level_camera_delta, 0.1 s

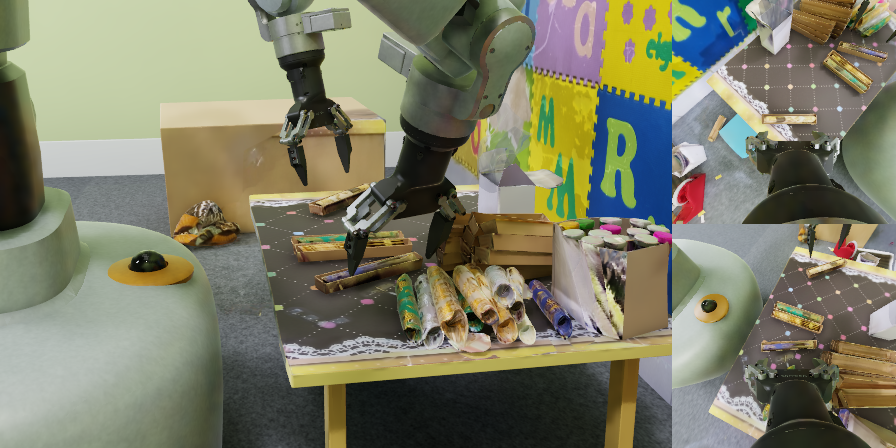R 58 305 800, -20 93 32, 85 1 52, 101. L -14 295 1147, 20 97 -16, -61 -1 -79, 101. Camera 332, 0 30 95, 100 0 0

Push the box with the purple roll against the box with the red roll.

R495516507489496492501 L500500500500500500501
